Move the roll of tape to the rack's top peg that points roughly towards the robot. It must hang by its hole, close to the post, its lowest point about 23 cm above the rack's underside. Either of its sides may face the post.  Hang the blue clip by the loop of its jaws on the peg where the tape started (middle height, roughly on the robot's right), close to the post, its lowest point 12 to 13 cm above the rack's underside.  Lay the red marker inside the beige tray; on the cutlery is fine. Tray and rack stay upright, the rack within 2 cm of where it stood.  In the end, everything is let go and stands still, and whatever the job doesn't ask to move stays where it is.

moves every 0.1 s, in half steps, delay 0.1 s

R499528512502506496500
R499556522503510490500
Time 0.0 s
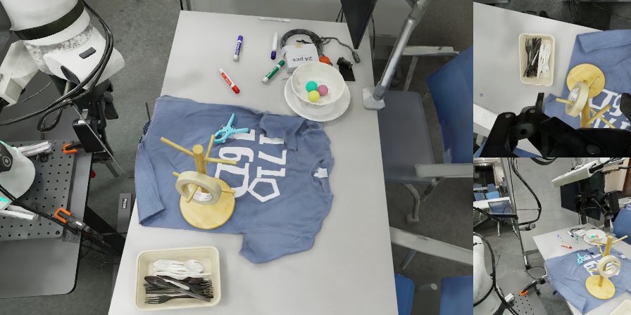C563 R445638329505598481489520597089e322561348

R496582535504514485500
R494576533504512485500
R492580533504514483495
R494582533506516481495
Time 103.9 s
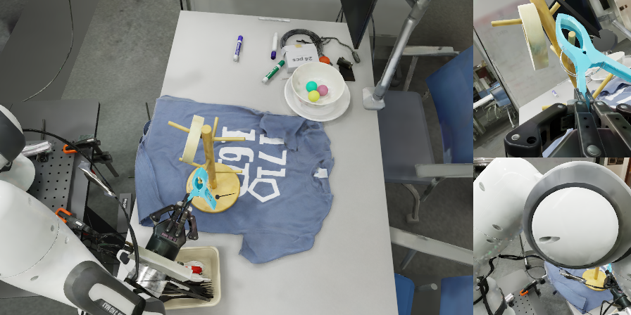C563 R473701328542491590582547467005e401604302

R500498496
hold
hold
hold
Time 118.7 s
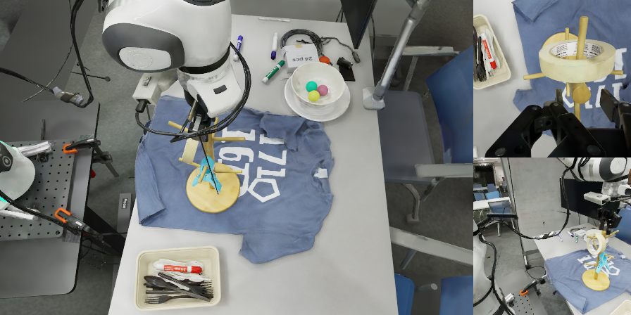C563 R485663350497600501526500597050e372563347

R502526500499500494500
R502522500499500494500
R502520500499500494500
R504518500499500494500
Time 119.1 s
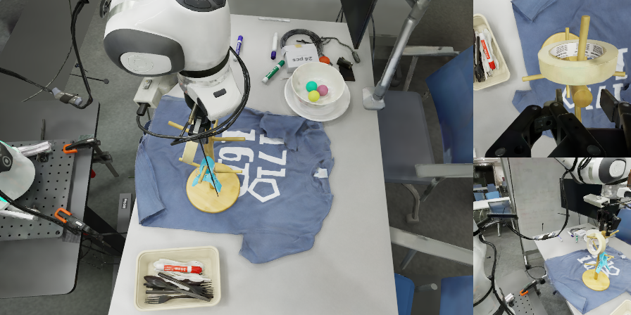C563 R485665350497600501526500597050e372563347

R502514498499500494500
R502512498499500494500
R502510500499500492500
R504508500499500492500
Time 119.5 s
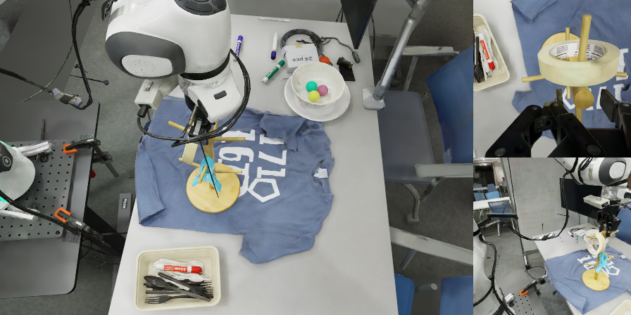C563 R485666349497600501526500597050e373563347

R502508500499500494460
R498506500500500496460
R496502500500500496460
R496498498498500498464
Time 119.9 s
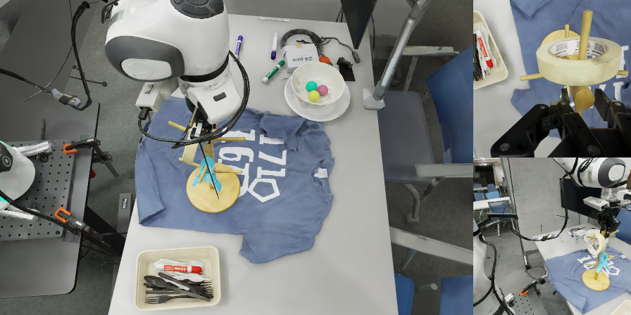C563 R486667350499600501526499597027e373563347

R496494498498500498474
R496494498498500498477
R496494498498500500477
R498494500498500500477
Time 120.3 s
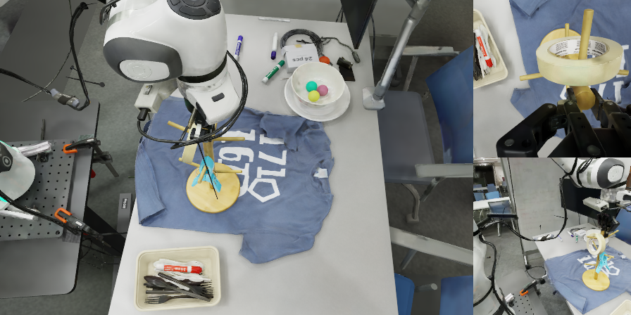C563 R486667349500600501526499597023e372563347

R500494500
R500494500
R502494500
R502494500
R502494500
R502494500
R502494500
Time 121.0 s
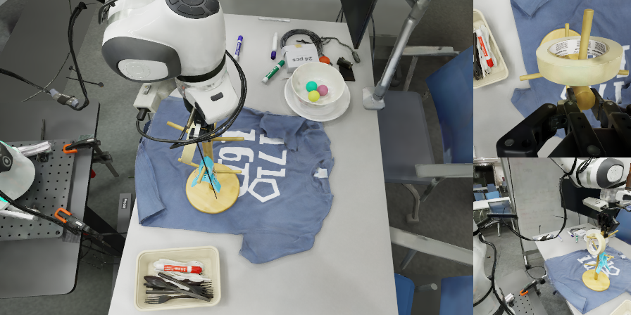C563 R485667349500600500525500597023e372563347

R500496500
hold
hold
hold
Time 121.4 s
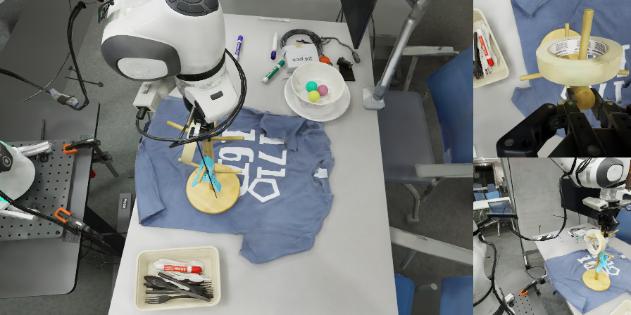C563 R486667349500600500526500597023e371562347

hold
R499498494
R497494490
R496494478500504500490
R492494467500508500490
R489496459502510500490
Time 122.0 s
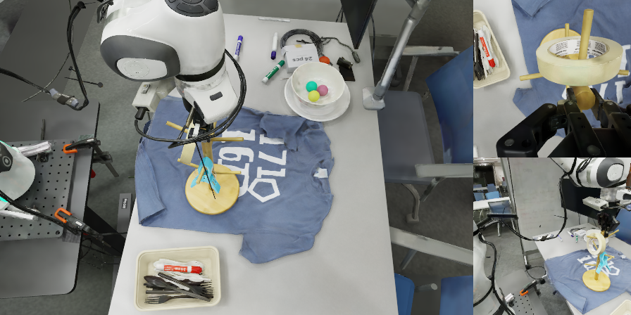C563 R485666348500600500527500596023e371562347

R487500455502510500490
R483502456502510500490
R481504458502510500490
R480504462502510500490
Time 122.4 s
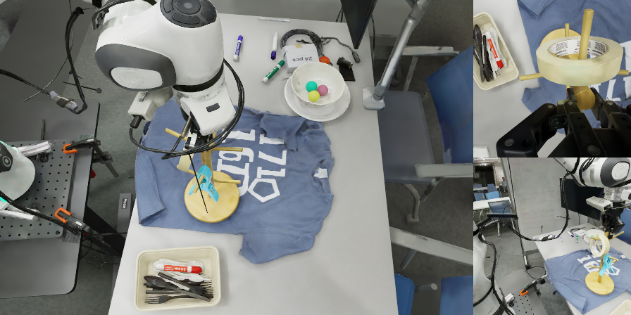C563 R485666342500600500531500595023e370562346

R480504466502510500490
R483506476502508500490
R486508485
R489510495
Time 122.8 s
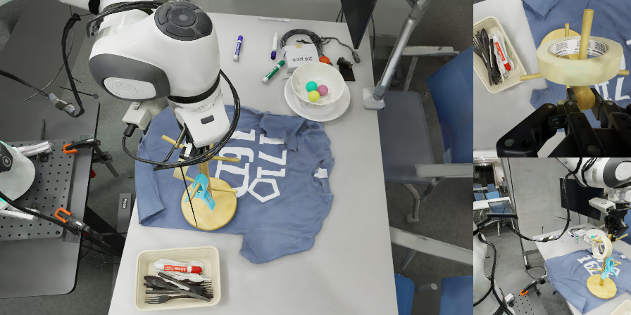C563 R483666337500600499535501594023e369562345

R492512499
R492510499
R494510499
R496508498
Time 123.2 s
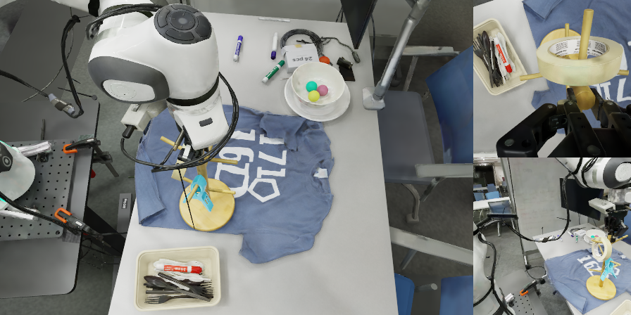C563 R482667337499600499536501593023e369562345

R498506498
R498506498502500498523
R498506498502500498523
R498504498502500498523
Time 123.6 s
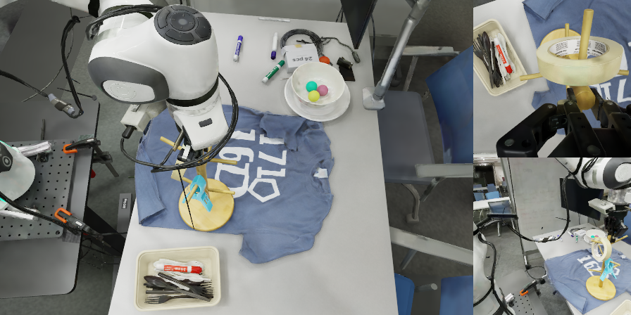C563 R482667337499600499536501593032e369562345

R498506500502500498514
R498512504502500498505
R499514506
R501512506
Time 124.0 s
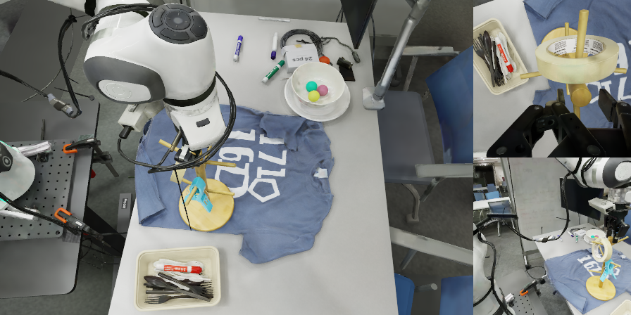C563 R482666336500600499536501593046e368561345

R502508504
R504502502
R504500502
hold
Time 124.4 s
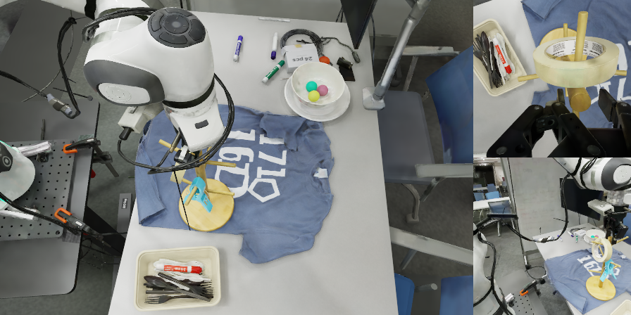C563 R481667337500600500537500593046e368561345

hold
R502470500
R502442500
R496410502502498502507
R484388504500498504507
R461372512500498504512
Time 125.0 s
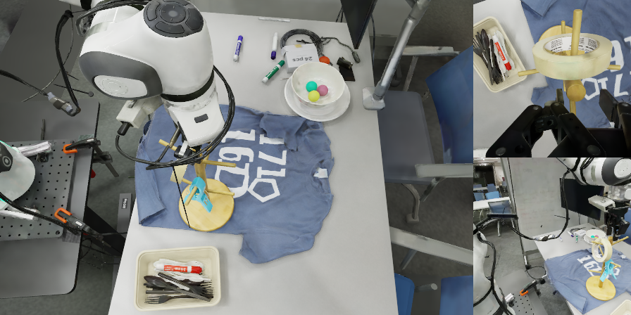C563 R482659337502600500537499593053e365560346

R440364519500498504507
R445400516500498504505
R459438511
R476474505501498506500
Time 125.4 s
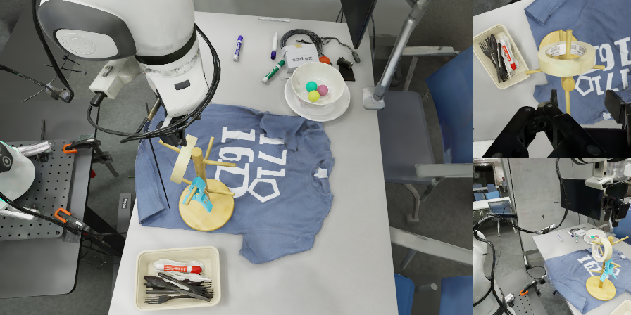C563 R477643339503600500537499593061e357559347

R484498502501498508500
R488508501501498508500
R494504501501498506500
hold
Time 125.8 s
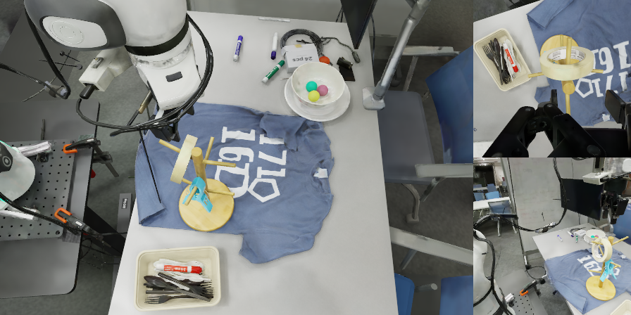C563 R475643339501600500537499593061e355558348

hold
R504496500
R504494500
R506494499
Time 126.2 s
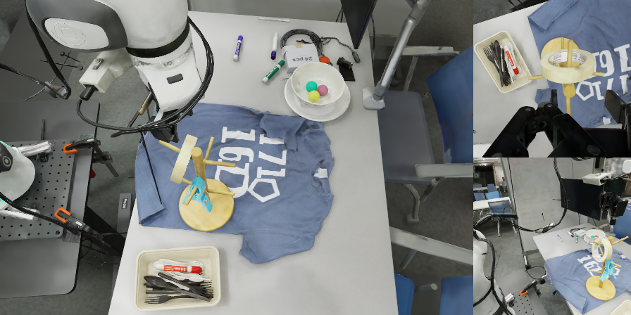C563 R474643339500600500536500593061e356558348

R504496500
R504498500
hold
hold
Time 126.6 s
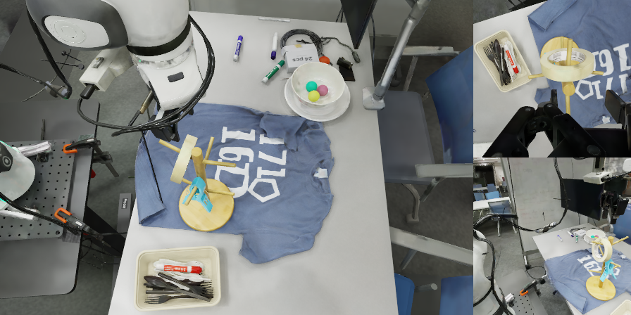C563 R475642339500600500536500593061e356559348

hold
hold
hold
hold
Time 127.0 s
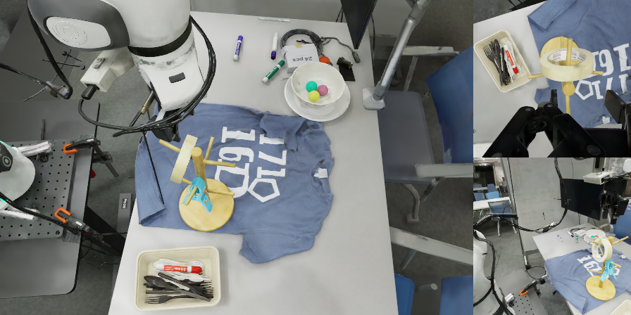C563 R475642339500600501536500593061e356559348

hold
hold
hold
hold
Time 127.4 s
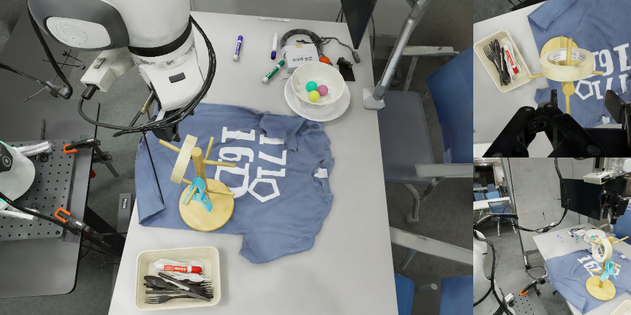C563 R475642339500600501536500593061e356559348

hold
hold
hold
hold
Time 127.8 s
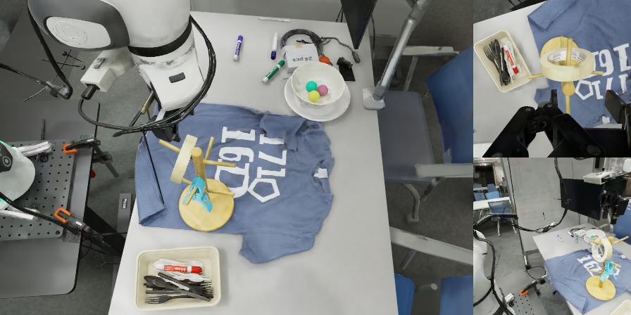C563 R475642339500600501536500593061e356559348

done
